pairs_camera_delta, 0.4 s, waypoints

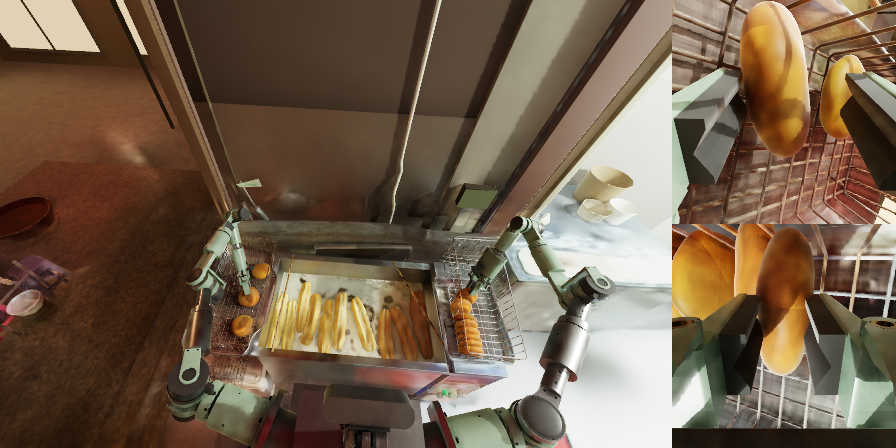R 578 279 1129, -30 85 44, -1 -46 89, 20. L -394 294 1180, 21 97 10, 25 4 -97, 47. Camera 1357, 2 -66 -75

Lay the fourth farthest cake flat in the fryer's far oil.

R: position x=+6 y=-33 z=-39 rotation rx=+2.1 ry=-0.8 rz=+2.7 grip=-5 | L: position x=+2 y=-38 z=-30 rotation rx=+0.0 ry=-0.1 rz=+0.1 grip=+1
